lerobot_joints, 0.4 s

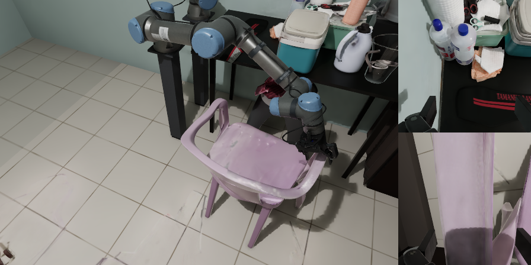R joints -102 -170 -37 -39 91 86, 913 -543 -131, 39 -7 -92, -90 16 -40, 87. L joints -45 -52 -110 -84 71 40, 370 264 447, 50 4 -86, 1 -100 -4, 87. Camera 755 -1327 787, -30 59 -75, 90 43 -3
{"right_j1.pos": -102.4, "right_j2.pos": -170.2, "right_j3.pos": -37.3, "right_j4.pos": -38.9, "right_j5.pos": 90.9, "right_j6.pos": 86.5, "right_grip.pos": 100, "left_j1.pos": -45.2, "left_j2.pos": -52.5, "left_j3.pos": -110.1, "left_j4.pos": -83.6, "left_j5.pos": 71.3, "left_j6.pos": 39.5, "left_grip.pos": 99}

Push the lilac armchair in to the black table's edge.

{"right_j1.pos": -102.4, "right_j2.pos": -170.1, "right_j3.pos": -37.2, "right_j4.pos": -38.8, "right_j5.pos": 90.9, "right_j6.pos": 86.5, "right_grip.pos": 100, "left_j1.pos": -45.2, "left_j2.pos": -52.5, "left_j3.pos": -110.1, "left_j4.pos": -83.6, "left_j5.pos": 71.3, "left_j6.pos": 39.5, "left_grip.pos": 99}
